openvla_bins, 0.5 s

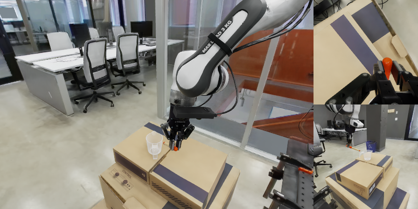R 68 157 623, -11 97 22, -95 -4 -30, 16. Camera 613, -2 -88 -47

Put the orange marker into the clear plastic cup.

92 96 155 80 177 140 1
